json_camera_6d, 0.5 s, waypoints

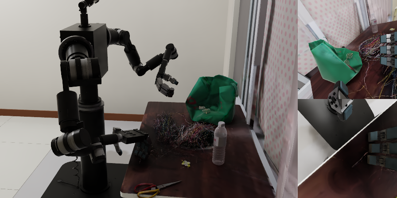R -114 293 1800, -19 94 28, -98 -16 -13, 71, tips -111 -55 138, -128 -135 135, -104 -154 129, -78 -173 130. L 181 -97 2315, 93 37 2, -12 35 -93, 114, tips -112 41 144, -162 175 129, -137 198 129, -109 215 122. Camera 913, 0 -94 -34
{"right": {"position": [-0.114, 0.293, 1.800], "rotation": [0.082, 0.296, -0.952, -0.978, -0.159, -0.133], "gripper": 0.071, "thumb": [-0.111, -0.055, 0.138], "index": [-0.128, -0.135, 0.135], "middle": [-0.104, -0.154, 0.129], "ring": [-0.078, -0.173, 0.130]}, "left": {"position": [0.181, -0.097, 2.315], "rotation": [0.352, -0.862, -0.365, -0.118, 0.346, -0.931], "gripper": 0.114, "thumb": [-0.112, 0.041, 0.144], "index": [-0.162, 0.175, 0.129], "middle": [-0.137, 0.198, 0.129], "ring": [-0.109, 0.215, 0.122]}}

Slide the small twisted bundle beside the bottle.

{"right": {"position": [-0.109, 0.296, 1.790], "rotation": [0.046, 0.297, -0.954, -0.980, -0.170, -0.100], "gripper": 0.069, "thumb": [-0.112, -0.055, 0.138], "index": [-0.128, -0.135, 0.135], "middle": [-0.104, -0.154, 0.129], "ring": [-0.078, -0.173, 0.130]}, "left": {"position": [0.181, -0.097, 2.315], "rotation": [0.352, -0.862, -0.364, -0.118, 0.346, -0.931], "gripper": 0.114, "thumb": [-0.112, 0.041, 0.144], "index": [-0.162, 0.175, 0.129], "middle": [-0.137, 0.198, 0.129], "ring": [-0.109, 0.215, 0.122]}}
